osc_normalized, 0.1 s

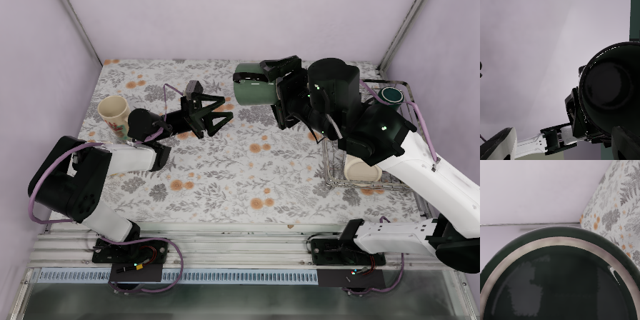R 254 -58 400, 79 53 -32, -21 -26 -94, 87. L 268 42 304, 14 -95 29, -7 28 96, 61. Camera -186 7 846, 50 -1 -87, 1 -100 1

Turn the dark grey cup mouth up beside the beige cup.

[0.000, 0.000, 0.000, 0.000, 0.000, 0.000, 0.02, 0.000, 0.000, 0.000, 0.000, 0.000, 0.000, -0.32]
